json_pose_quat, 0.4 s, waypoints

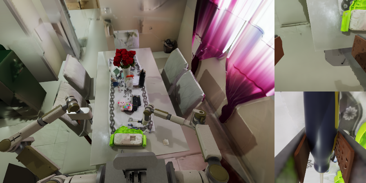R 557 -81 66, 3 20 -98, -99 12 -1, 26. L 411 368 376, -1 -1 -100, -2 -100 1, 84. Camera -73 -2 1302, 64 -2 -77, -4 -100 0
{"right": {"position": [0.557, -0.081, 0.066], "rotation": [0.079, -0.660, 0.744, 0.065], "gripper": 0.026}, "left": {"position": [0.411, 0.368, 0.376], "rotation": [0.006, 1.000, -0.009, -0.003], "gripper": 0.084}}

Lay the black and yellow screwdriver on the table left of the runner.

{"right": {"position": [0.542, -0.066, 0.092], "rotation": [0.060, -0.765, 0.638, 0.070], "gripper": 0.012}, "left": {"gripper": 0.083}}
